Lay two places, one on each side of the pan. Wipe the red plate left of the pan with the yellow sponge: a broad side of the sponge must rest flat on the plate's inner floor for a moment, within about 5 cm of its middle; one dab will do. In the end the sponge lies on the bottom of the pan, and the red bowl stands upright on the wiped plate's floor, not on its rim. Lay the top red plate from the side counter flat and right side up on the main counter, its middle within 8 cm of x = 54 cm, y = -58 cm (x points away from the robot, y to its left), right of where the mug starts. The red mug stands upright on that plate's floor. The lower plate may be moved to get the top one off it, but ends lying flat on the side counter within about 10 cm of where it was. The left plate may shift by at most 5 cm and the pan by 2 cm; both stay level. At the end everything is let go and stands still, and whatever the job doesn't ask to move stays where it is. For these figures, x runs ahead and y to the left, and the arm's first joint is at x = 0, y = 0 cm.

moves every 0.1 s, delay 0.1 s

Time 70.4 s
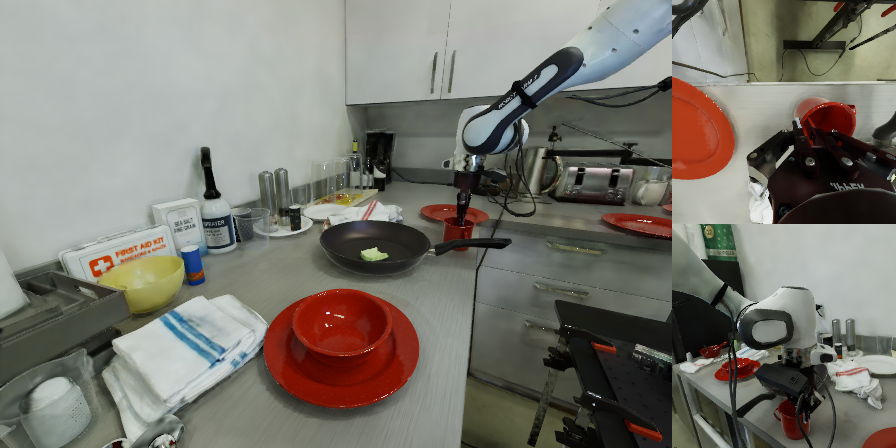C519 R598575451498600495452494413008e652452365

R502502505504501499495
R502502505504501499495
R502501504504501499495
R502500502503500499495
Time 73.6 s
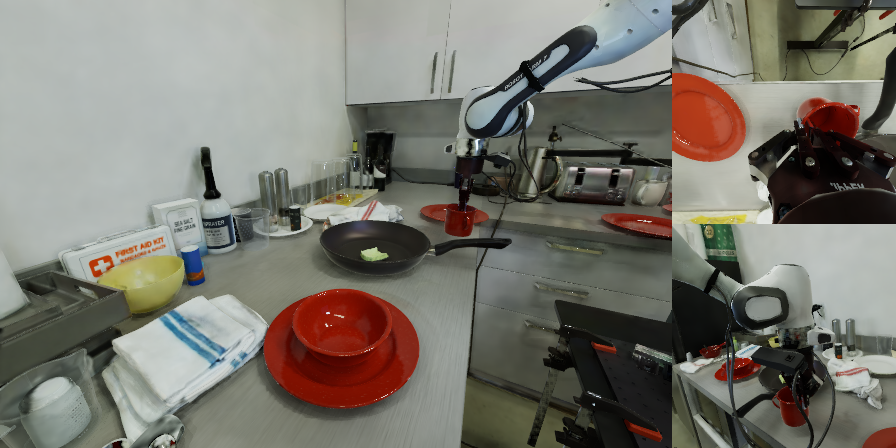C519 R598564452499600498452498413005e652449359

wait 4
R503497508501507500495
R507495515501514500495
R512493526501521500495
R515491536501525500495
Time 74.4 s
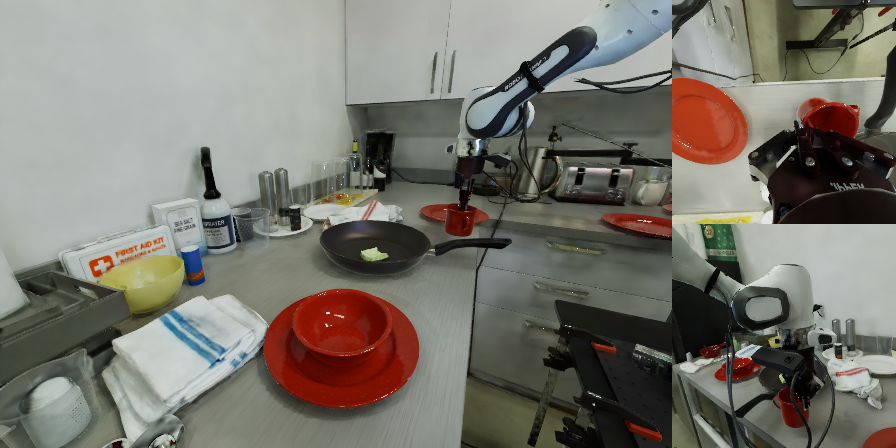C519 R600564454499600498447498415005e653449359

R517493542500526499495
R518495545499525499495
R518498546498523499495
R518499547499522498495
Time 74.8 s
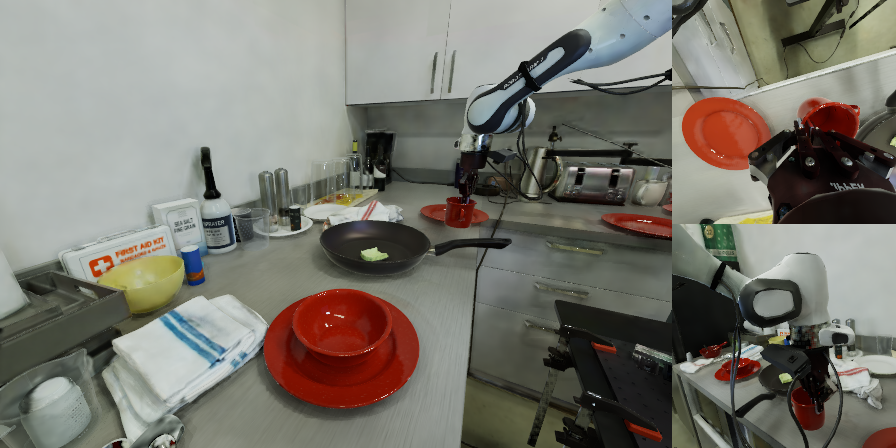C519 R605561464497600500429498430005e654451363

R519500548499520498495
R519501548499519497495
R520501549499519497495
R521502549499519497495
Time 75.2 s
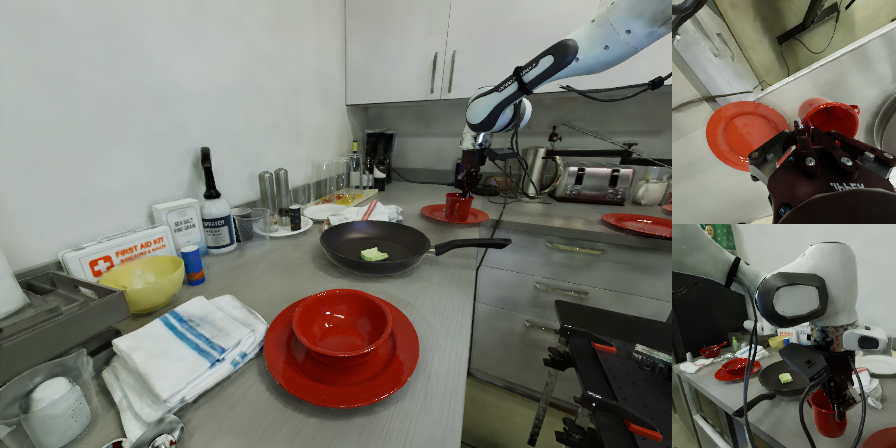C519 R611561476496600499417496444005e655455371

R522504550499519496495
R522506549499519496495
R521508549499519496495
R521510549499520496495
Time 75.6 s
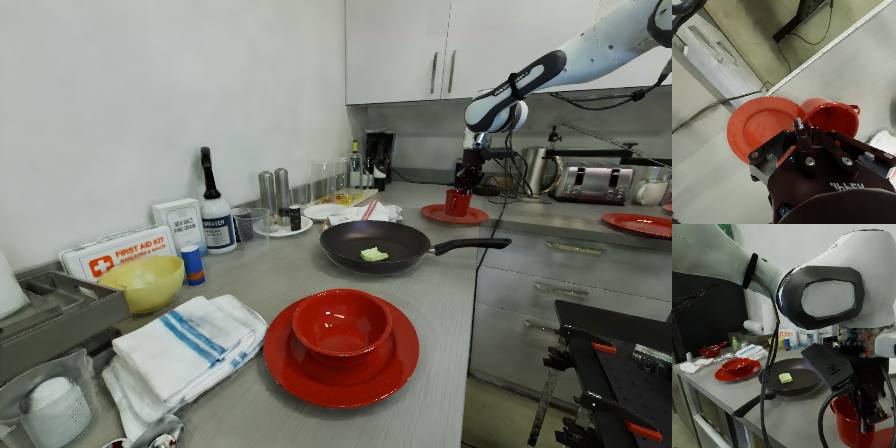C519 R618562488495600499409495459005e656461379

R521512549499521496495
R521514549499521496495
R521517548500522496495
R520519548500522496495
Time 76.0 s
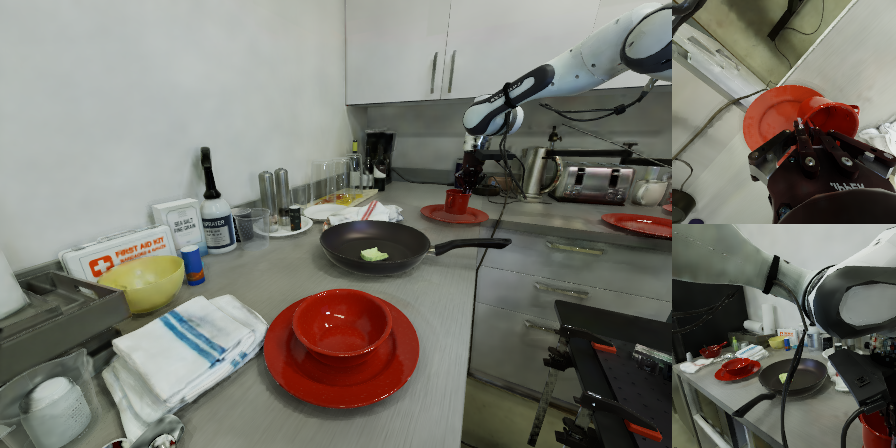C519 R624565500495600499403495477005e657469388

R520520546499522495495
R519520545499522495495
R513521534499516495495
R507522524500511495495
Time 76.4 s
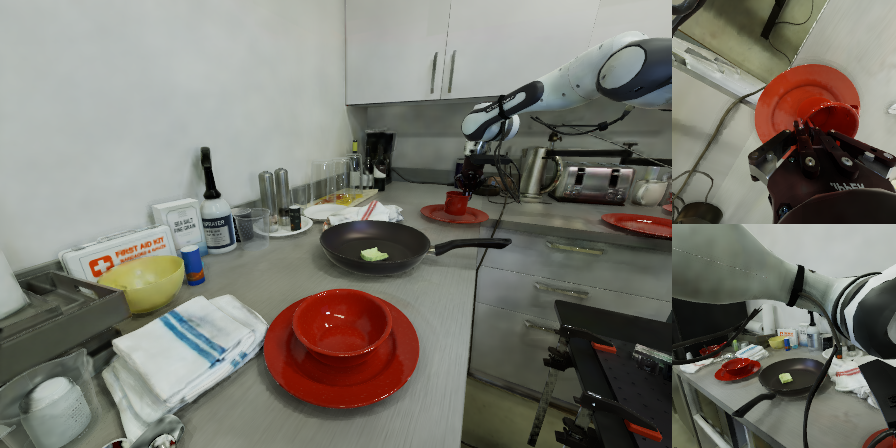C519 R630570511494600499400494496005e657479396

R502519514500506495495
R500514508500504495495
R500510505500503495531
R500510503500503495531
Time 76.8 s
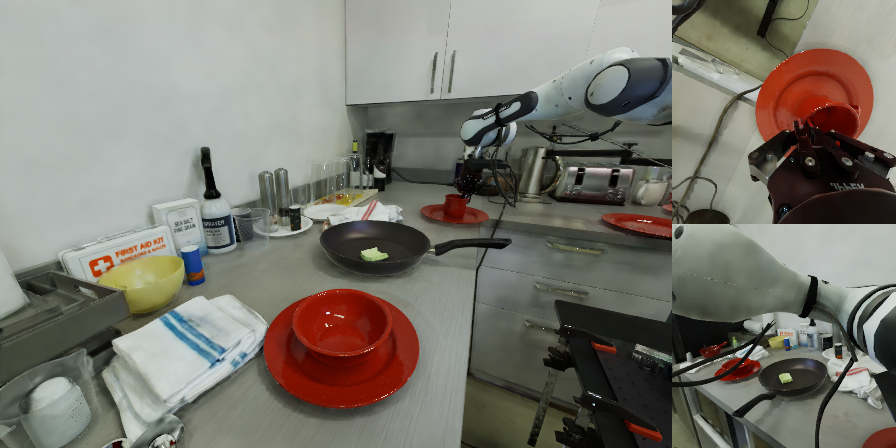C519 R631574515494600500400494501006e657485399

R500510503500503495529
R500507503500502495519
R500503504501502495510
R500500504501502495500
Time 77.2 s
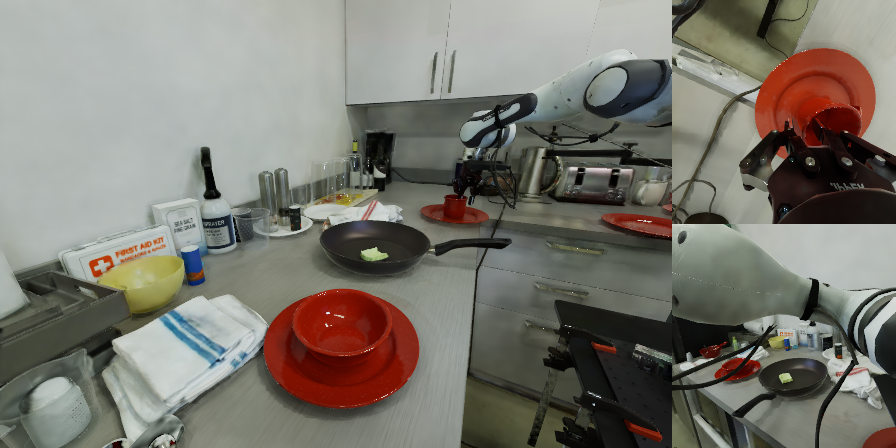C519 R631575515494600499400494502036e657486399

R500494503500502495500
R500489502500502496500
R501472499500502496500
R502456496500502496500
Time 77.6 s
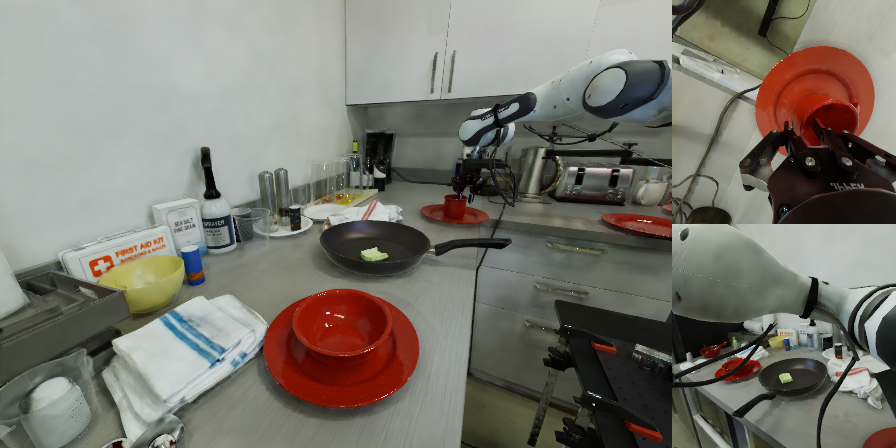C519 R631573516495600500400495502036e656486399

R504442484499501496540
R506433473499501497540
R506450473499501497540
R507470477498502497537
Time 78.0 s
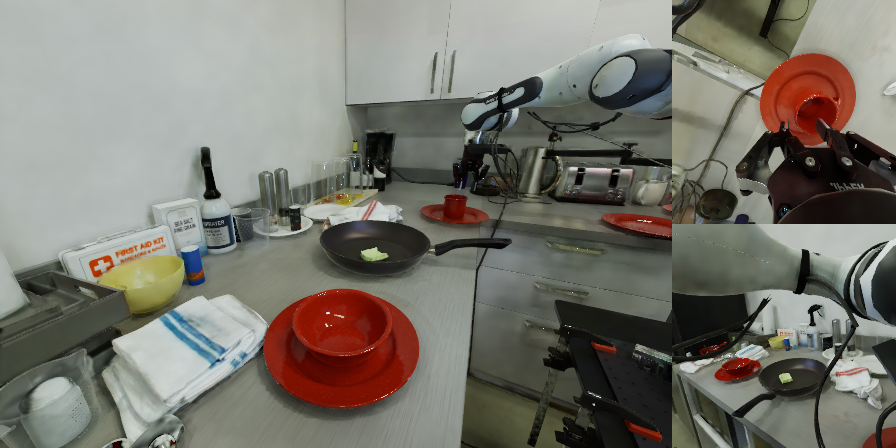C519 R630558515496600501400496502053e657481397

R506491481498502497528
R504504485498502497519
R503507488498502497510
R503505490498502497500
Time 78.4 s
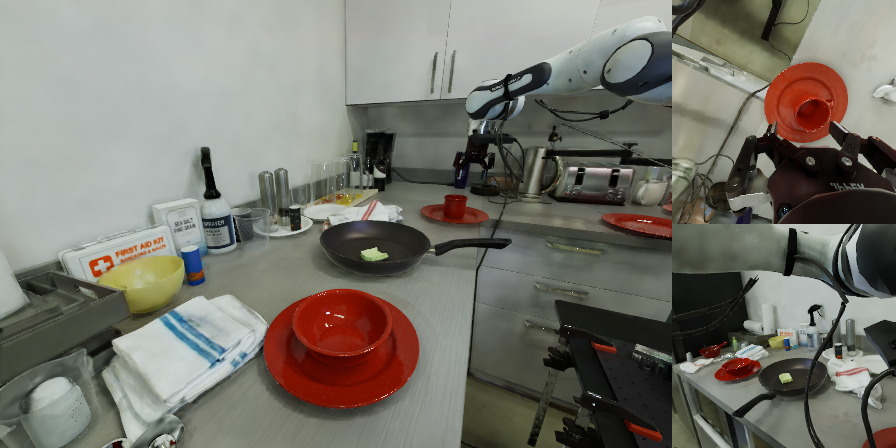C519 R631552512496600501400496502085e657476394

R503501493
R502498496
R501497497
R501498499
